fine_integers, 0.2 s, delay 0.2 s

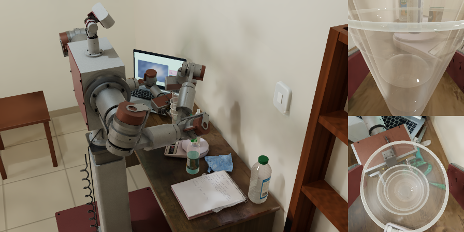R 454 238 242, 17 61 -77, 97 -25 1, 74. L 449 249 78, 17 -97 -17, -99 -17 0, 68. Camera -251 -1454 1335, 31 77 -56, 93 -37 0
45366,23804,24223,-20776,-16078,-7492,7382,44858,24946,7834,14719,-12366,12382,6788

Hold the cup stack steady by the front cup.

45120,23873,21934,-20745,-16035,-7446,7238,44861,24941,7851,14731,-12348,12376,6496
